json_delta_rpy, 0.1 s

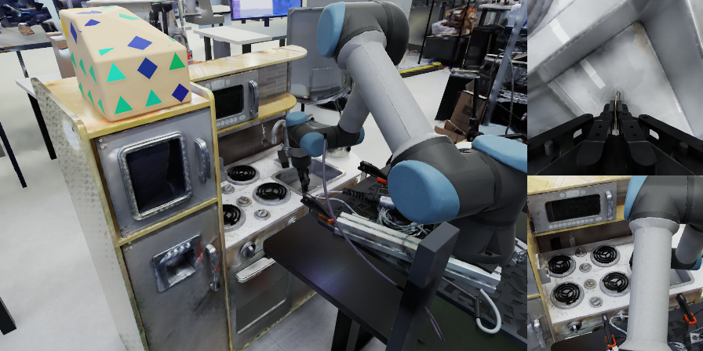R 612 -137 -40, -8 -14 -99, 85 -53 1, 3. Camera -151 709 703, 65 -55 -52, -64 -77 0

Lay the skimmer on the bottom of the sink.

{"arm": {"position": {"x": 0.0, "y": -0.1, "z": -0.5}, "grip": 0.30}}
